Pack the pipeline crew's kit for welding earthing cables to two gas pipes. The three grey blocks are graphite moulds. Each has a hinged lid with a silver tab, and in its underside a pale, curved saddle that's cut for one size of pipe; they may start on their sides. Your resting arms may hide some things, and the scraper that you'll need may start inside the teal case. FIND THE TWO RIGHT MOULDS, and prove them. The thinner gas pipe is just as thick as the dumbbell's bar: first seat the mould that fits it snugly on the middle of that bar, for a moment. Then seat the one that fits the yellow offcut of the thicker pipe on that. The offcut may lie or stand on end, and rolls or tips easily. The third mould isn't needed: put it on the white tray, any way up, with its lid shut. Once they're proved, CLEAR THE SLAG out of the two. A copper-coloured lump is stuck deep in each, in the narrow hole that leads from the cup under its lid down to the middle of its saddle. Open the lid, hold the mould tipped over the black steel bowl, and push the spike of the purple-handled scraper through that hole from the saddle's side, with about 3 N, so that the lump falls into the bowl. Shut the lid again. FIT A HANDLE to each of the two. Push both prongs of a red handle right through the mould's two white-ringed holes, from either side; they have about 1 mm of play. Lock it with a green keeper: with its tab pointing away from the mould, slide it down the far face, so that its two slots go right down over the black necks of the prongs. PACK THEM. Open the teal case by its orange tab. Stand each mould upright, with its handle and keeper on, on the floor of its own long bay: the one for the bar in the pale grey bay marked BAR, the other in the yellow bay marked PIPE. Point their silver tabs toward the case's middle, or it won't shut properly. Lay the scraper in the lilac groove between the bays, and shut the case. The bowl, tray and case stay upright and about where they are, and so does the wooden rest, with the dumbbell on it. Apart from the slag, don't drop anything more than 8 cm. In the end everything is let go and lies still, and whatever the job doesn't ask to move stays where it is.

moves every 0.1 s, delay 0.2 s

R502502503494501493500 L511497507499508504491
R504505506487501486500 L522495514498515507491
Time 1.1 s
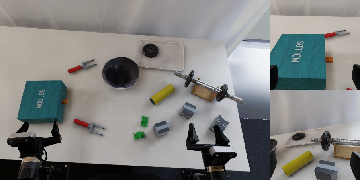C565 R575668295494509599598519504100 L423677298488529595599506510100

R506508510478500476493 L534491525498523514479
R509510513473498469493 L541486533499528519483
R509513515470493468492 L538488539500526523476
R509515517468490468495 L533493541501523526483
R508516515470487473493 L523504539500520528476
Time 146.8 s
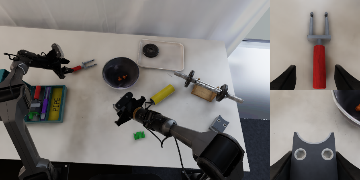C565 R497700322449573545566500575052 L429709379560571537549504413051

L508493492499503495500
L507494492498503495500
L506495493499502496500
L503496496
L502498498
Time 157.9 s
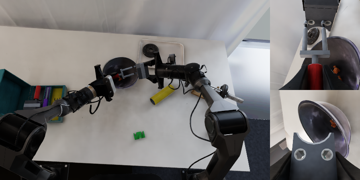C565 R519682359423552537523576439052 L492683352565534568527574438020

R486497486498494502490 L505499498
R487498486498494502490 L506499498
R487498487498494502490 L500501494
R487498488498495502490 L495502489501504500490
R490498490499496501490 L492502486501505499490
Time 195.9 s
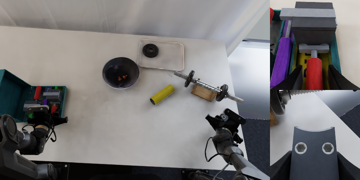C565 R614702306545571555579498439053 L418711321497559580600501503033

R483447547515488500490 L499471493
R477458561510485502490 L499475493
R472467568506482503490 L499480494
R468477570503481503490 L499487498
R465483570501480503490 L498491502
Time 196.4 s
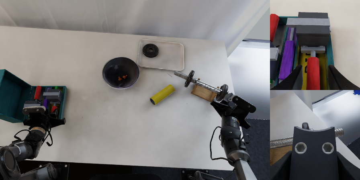C565 R611678322539554574585509448053 L419703317498560580600501502034

R463487570499480503490 L498493504503500501500
R461490569498480503490 L497493505503500502500
R459496568497481502490 L497493506503500502500
R457500567496481502490 L497493507503500502500
R455507565494482501490 L497493506503500501500
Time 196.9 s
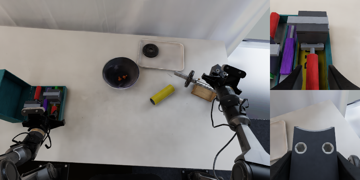C565 R600672353516554582595514472053 L419702316498561579600500502034

R455512563493483500490 L498494506503501501500
R455521560491485497490 L499495505
R456526557491486496490 L500496504
R458534554490488494490 L500498502
R461539551490490493490
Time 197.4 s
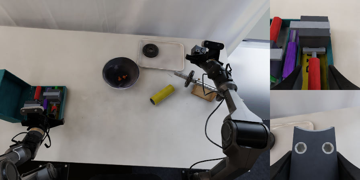C565 R584678382497562579599513494053 L418701317497559581600501503034

R465545545490493491490
R468549541491495490490
R477546527494498491490
R485542515496499494490
R492531506499500497490
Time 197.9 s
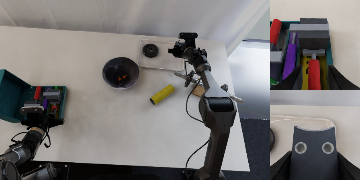C565 R570699402495573568600502505053 L418700317498558581600501502034

R497520504
R498511504
R497507503
R497506501
R497505499
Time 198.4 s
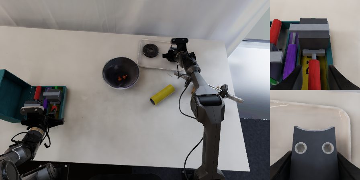C565 R568712405498575566600498505053 L418700317498558581600501502034

R497505498
R497505497
R498505497
R498504497
R499504497
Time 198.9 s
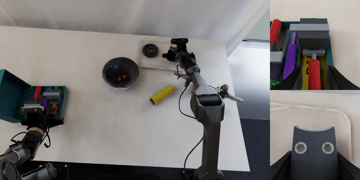C565 R568712406498574567600498505053 L418700317498558581600501502034

R499504497
R500504497
R500504497
R500503497
R500503498
R500503498
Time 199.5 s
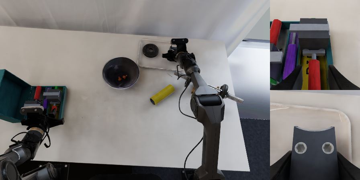C565 R568712406498574568600498505053 L418700317498558581600501502034

R500503498
R500503498
R500503498
R500503498
R500503498
R500503499
R500502499
R500502499
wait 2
R500501500500500500530 L499486502505499503500
R500501500500500500530 L498472504511499505500
R500494494500500500524 L487453507518495509500
R501486490501500500505 L477441509521491512500
R502476482 L462438509520484512500
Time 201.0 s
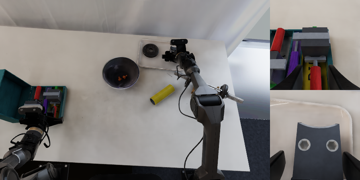C565 R568713404498575566600498506079 L418695319495552585600504503034

R502466479 L449439509518479510500
R501464483505500501500 L441444505515475506500
R500463490506500501500 L438446501513472503500
R499469500507500502500 L439447495512471498500
R498474506508500502500 L440448491512470493500
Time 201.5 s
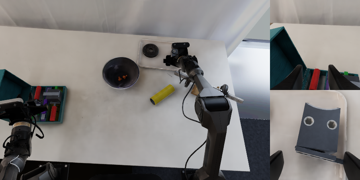C565 R568709394499579561600497506081 L400670324469525591595513529034

R498479509507500501500 L452473491507474487500
R498480510507500501500 L463498492501479484500
R498480510507500501500 L480519493496488486500
R498480510507500501500 L492529496493494490500
R498481509506500501500 L500521498494499494500
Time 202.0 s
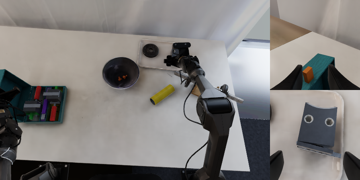C565 R568707392499579562600497505081 L378656323439521577578497562034

R499485507505499501500 L501512499496500497500
R499491505503499501500 L502507499498500498500
R500496502 L502505499
L502505499
L502504499
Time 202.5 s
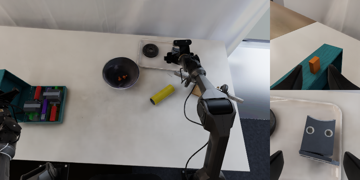C565 R568702395498575566600497506081 L376662323438529573575495565034

L502504499
L502504499
L502503499
L502502500
hold
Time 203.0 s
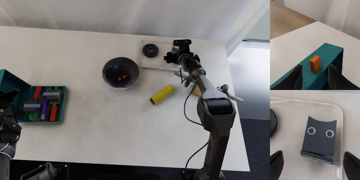C565 R567702395498575566600498506081 L377662323438529573575496566034

hold
hold
hold
L493504508
L485509517
L481508521
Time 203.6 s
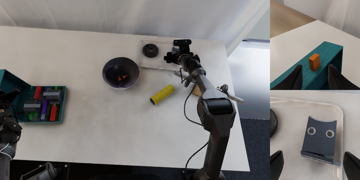C565 R567702395497575566600498506081 L377663323439531573576496565034

L479502523
L480498521503500502500
L481498520503500502500
L497494516503503504500
L512490512503506507500
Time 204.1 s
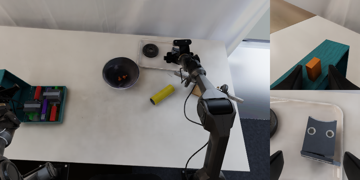C565 R567702395497575566600498506081 L371670330440534572576496565034

L527490508500510511500
L537491506498514515500
L545493506493519524500
L548496506490522530500
L548500505484522534500
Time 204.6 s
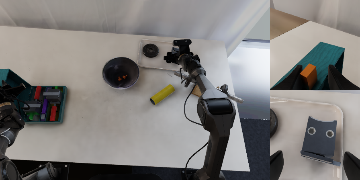C565 R567702395497575566600498506081 L378668333444527578582506557034

L547502504481521535500
L545506503480519536500
L541509501481517536500
L538512500484516535500
L536513500486515533500
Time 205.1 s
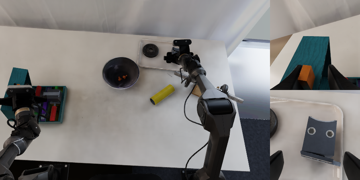C565 R567702395497575566600498506081 L398672334459525588581555522034

L536516500490514519500
L536518501491512505500
L535523501490512502500
L533529500487513505500
L526533498483514518500
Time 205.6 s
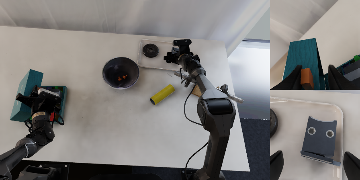C565 R567702395497575566600498506081 L412678333469527591562579497034

L520534497481515528500
L517535497483514525500
L516535498485511519500
L516537498487507509500
L516539499488505504500
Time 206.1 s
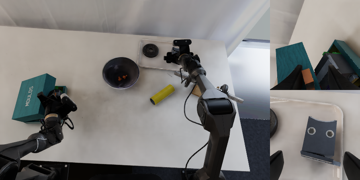C565 R567702395497575566600498506081 L425692332480543588535587466034

L512533501490502503500
L510531500489501505500
L509532497487501507500
L506531496488501508500
L502523499493500509500
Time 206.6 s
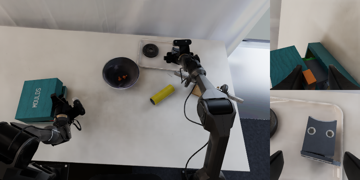C565 R567702395497575566600498506081 L429705331480553582523584451035

L500520501495500510500
L500512502498499507500
L500510499497499503500
L500509497497499500500
L501508497497500499500
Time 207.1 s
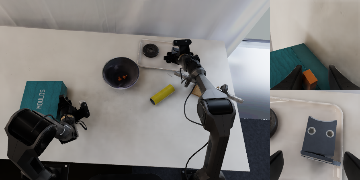C565 R567702395497575566600498506081 L430712331473556579512583445035

L501508497497500499500
L501508496497500499500
L501508496497499499500
L501508497497499499500
L501507496497500499500
L501507496497500499500
L500507496497500499500
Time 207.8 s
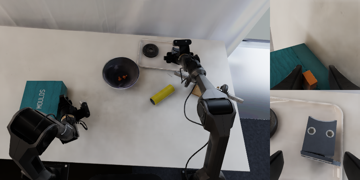C565 R567702395497575566600498506081 L430712332472555579511583446035

R504501497494501495460 L500497496499500494500
R509502493487502491460 L501489496500500490500
R517508486478505485460 L507479483500500491500
R522517480473506481460 L511470471501500496500
R520526479475506484466 L510460468
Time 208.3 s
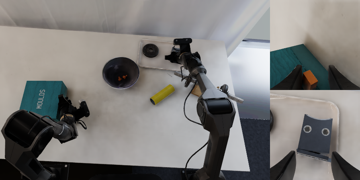C565 R570701394502580561600494505041 L431711330476558578517581444035

R513531482480505488484 L507453470503499500500
R506523489488503493500 L503456478506499500500
R501513494494501496500 L499464484509498500500
R498505498498500497500 L496475493508498501500
R497501500 L493482499507498501500
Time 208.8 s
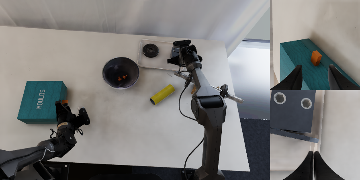C565 R577708387518591536598479502000 L436698318479559578519581445035

R497501500 L493488501505498501500
R498502500 L494490501504498501500
R498502499 L494490502504498502500
R499503499 L494490502504498502500
L495492502503499501500
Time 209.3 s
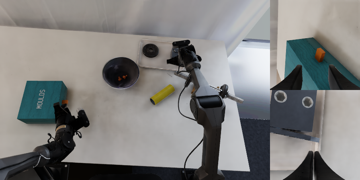C565 R577708387520591536597478502000 L436695317479556580520583448035

L497495501
L499498500
hold
hold
hold
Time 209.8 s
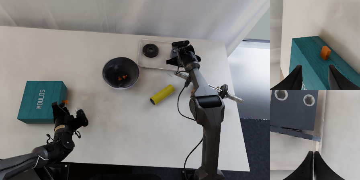C565 R576709387521591535597477502000 L435693317478553582520584450035

hold
R499505503
R499509505
R499509504
R499507504
R500505505
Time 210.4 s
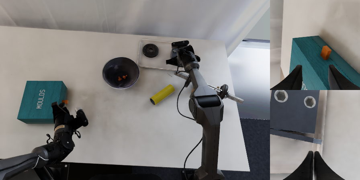C565 R576710388521591535597477502000 L435693317478553582520585450035

R500502506
R501501506
R501501505
R501500505
R500500506
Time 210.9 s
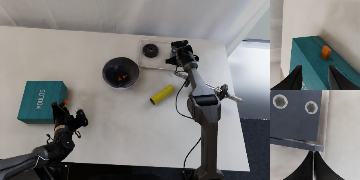C565 R576712390521591536597477502000 L435693317478553582520585450035

R500500506
R499501504
R499501501
hold
hold
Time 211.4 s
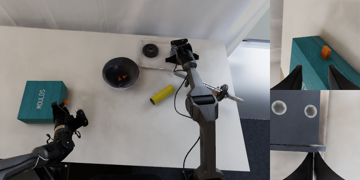C565 R577712392522591536597476502000 L435693317478553582520585450035

hold
hold
hold
hold
R502500501
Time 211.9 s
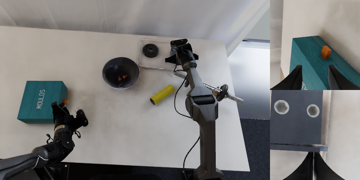C565 R576712392521591535597477503000 L435693317478553582520585450035

R502500501
hold
hold
hold
hold
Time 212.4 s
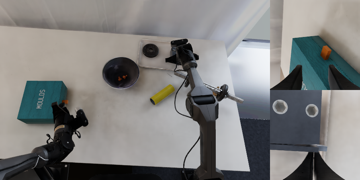C565 R576712392521591535597477503000 L435693317478553582520585450035

R502499499501500500500
R504499498502500500500
R505498497503499500500
R506495497504499500500
R505494499504500500500
R504494501503501500500
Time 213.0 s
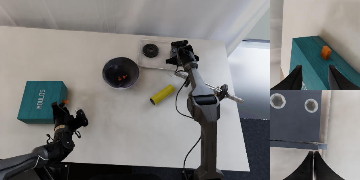C565 R577713391520591536597478504000 L435693317478553582520585450035

R503496503
R502498505
R502499507
R502501507
R502504505
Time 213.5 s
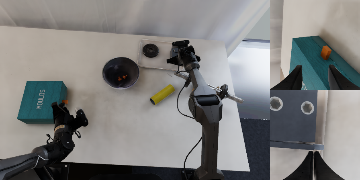C565 R577713392519590539598479503000 L435693317478553582520585450035

R501505505
R501503503
R501502501
hold
hold
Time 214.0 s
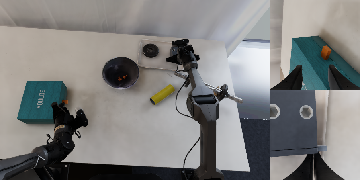C565 R578714394519590539598478502000 L435693317478553582520585450035

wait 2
R501496493
R501492486
R498478482
R495462484
R492448483503500499540
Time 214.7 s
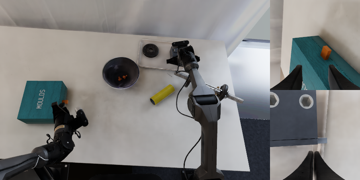C565 R578714392519591537598478503000 L435693317478553582520585450035

R490441479502499499540
R490450478501499499540
R491461480500499499528
R493479486499500499514
R495492491498500499505
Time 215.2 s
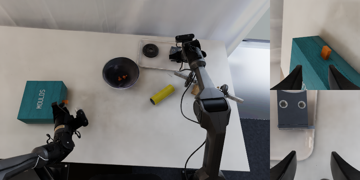C565 R576693385520589540598478501050 L435693317478553582520585450035

R496499494
R496499497
R496499498
R496498498
R497498498
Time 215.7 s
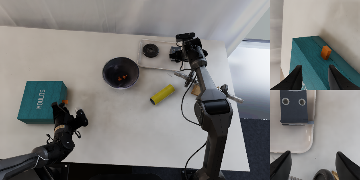C565 R576690383520590539597478501059 L435693317478553582520585450035

R498499499
R500499499
hold
hold
hold
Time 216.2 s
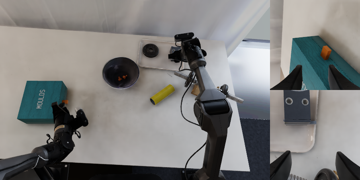C565 R574690383520590539597477502059 L435693317478553582520585450035

hold
hold
hold
hold
hold
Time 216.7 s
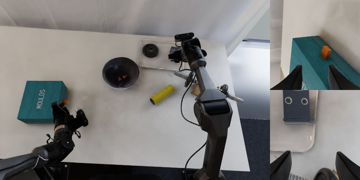C565 R575690382520590539597477502059 L435693317478553582520585450035

hold
hold
hold
hold
hold
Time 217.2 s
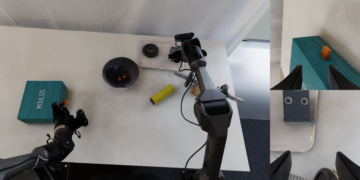C565 R575690382520590539597477502059 L435693317478553582520585450035

hold
hold
hold
hold
hold
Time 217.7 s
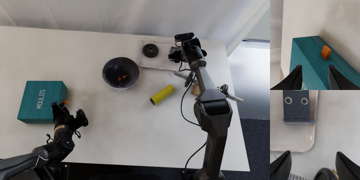C565 R575690382520590539597477502059 L435693317478553582520585450035

done
